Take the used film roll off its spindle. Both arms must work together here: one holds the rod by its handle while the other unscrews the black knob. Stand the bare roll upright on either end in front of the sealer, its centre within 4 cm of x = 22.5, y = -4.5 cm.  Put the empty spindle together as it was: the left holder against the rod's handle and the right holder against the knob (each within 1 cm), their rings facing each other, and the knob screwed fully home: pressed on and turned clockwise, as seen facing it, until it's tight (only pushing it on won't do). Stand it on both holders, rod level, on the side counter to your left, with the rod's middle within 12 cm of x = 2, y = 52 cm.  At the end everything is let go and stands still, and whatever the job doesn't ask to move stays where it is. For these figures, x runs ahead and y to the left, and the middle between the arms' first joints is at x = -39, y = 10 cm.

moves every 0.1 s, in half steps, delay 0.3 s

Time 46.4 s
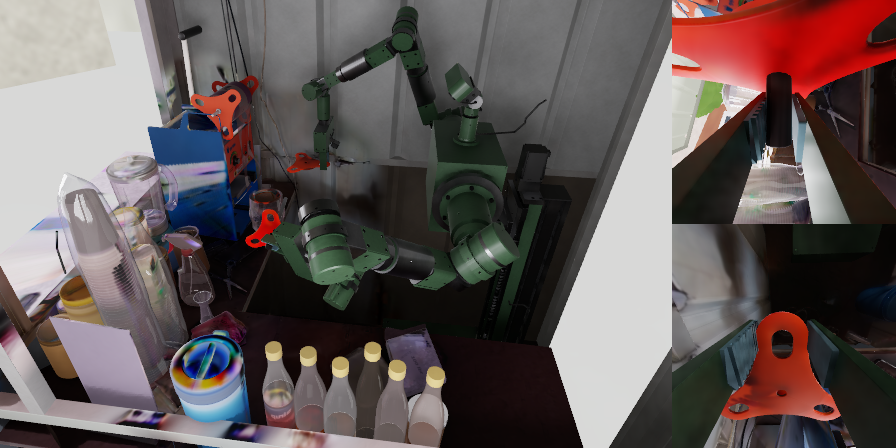C534 R488686616500600500483500401042e545567578 L453674489426519564532594509018e493595393

R502504496498498500490e498502500
R508512482492496496490e494504504
R513520462484492494490e486506508
R517526444476488493490e480508514
R520530427468484491490e474510519
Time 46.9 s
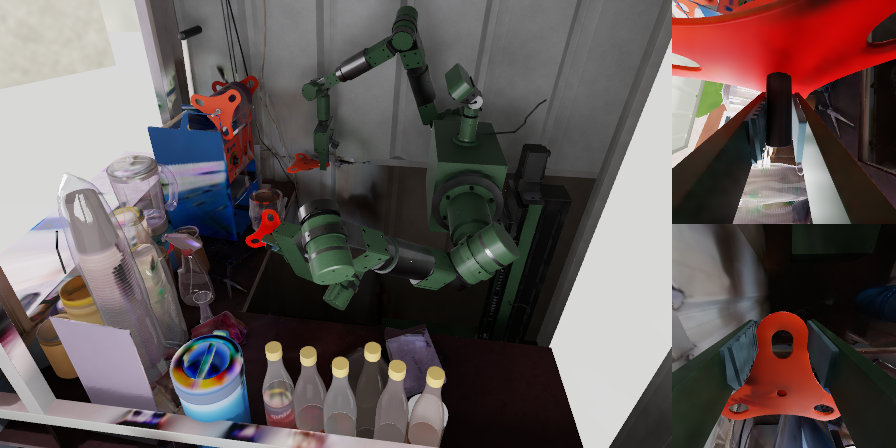C534 R489686615501600497485498401042e544567579 L453674489426519564532594509018e493595393

R522530413460482493490e469514523
R520524402456480497490e467516525
R517516394450480499490e465520527
R511506390446482503490e459524529
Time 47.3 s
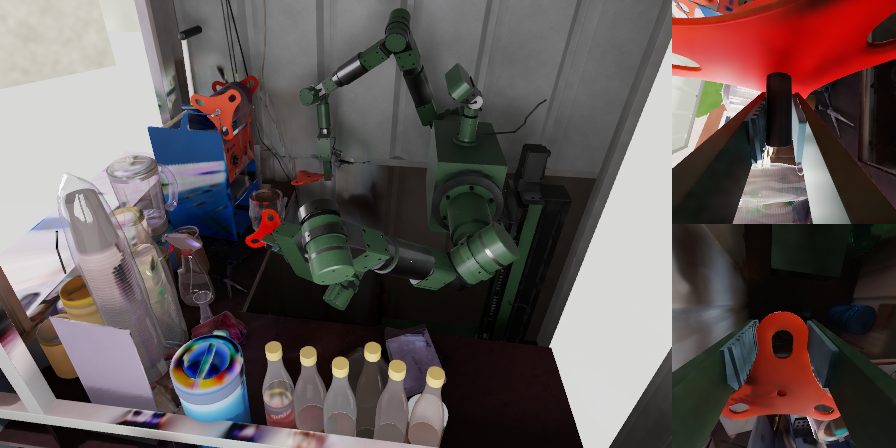C534 R493692599508596474496474403042e539569583 L453674489426519564532594509018e493595393

R503496390442482509490e459526531
R493484394442484515490e459528533
R486472402442490519490e461530531
R478464416445494523490e461532531
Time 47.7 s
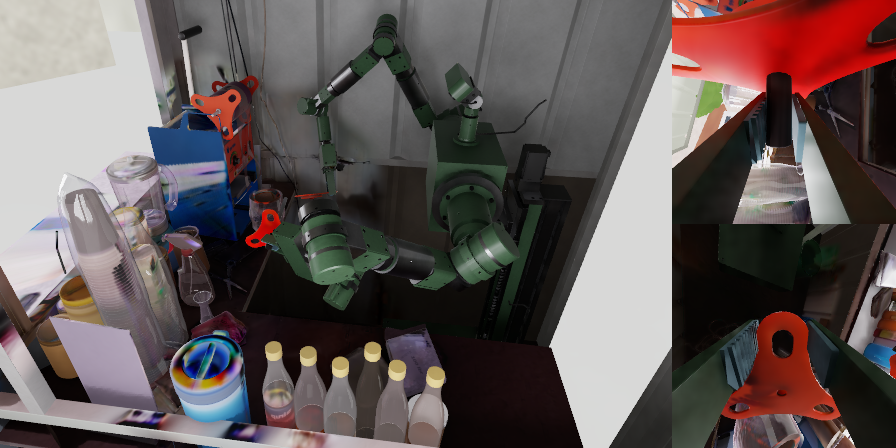C534 R495694576512579440513439422042e531574589 L453674489426519564532594509018e493595393

R470460431449498527490e465532531
R465458443453502529490e467532529
R463460457459506531490e471530527
R463462471465508529490e475528523
